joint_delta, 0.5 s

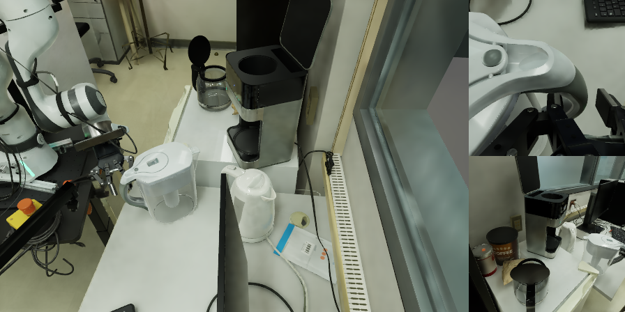R joints 7 6 -19 -163 -117 138 1, 334 -184 182, 29 -70 -65, -95 -27 -14, 41. Camera 626 -846 967, 7 70 -71, 100 -10 0

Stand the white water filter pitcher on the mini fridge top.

R493521497513477517527499
